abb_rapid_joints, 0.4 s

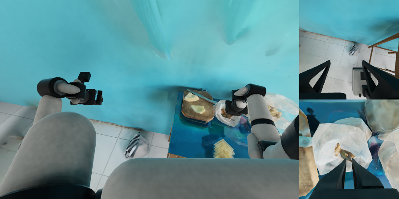R joints -10 22 17 -87 27 81 9, 514 -416 53, 25 -15 -96, -32 -95 7, 15. L joints 9 36 29 -133 64 86 19, 481 345 197, 58 1 -82, 1 -100 0, 89. Torso joints 671. Base. Camera 63 61 633, 70 0 -72, 1 -100 0
T_ROB_R: MoveAbsJ [-10.1,21.8,16.9,-87.4,26.7,81.2,9.0], vmax, fine, tool0;
T_ROB_R: g_MoveTo 15.2;
T_ROB_L: MoveAbsJ [8.7,36.4,28.8,-132.8,63.6,85.9,19.4], vmax, fine, tool0;
T_ROB_L: g_MoveTo 89.2;
Set_torso [671.0];
Set_base [0.0,0.0,0.0];

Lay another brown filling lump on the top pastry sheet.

T_ROB_R: MoveAbsJ [-18.2,15.9,10.7,-74.0,11.8,80.9,12.4], vmax, fine, tool0;
T_ROB_R: g_MoveTo 15.7;
Set_base [-0.1,0.0,0.0];
